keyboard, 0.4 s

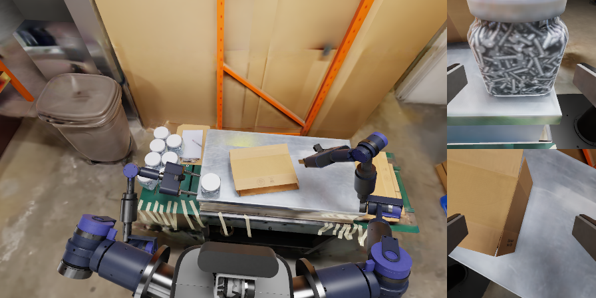R 407 960 563, -19 87 46, 92 0 39, 90. L -113 1127 503, 93 35 -9, -9 1 -100, 90. Camera 1360, 2 85 53, 100 -2 0

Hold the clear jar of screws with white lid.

R> d1 s1 L> d1 r1
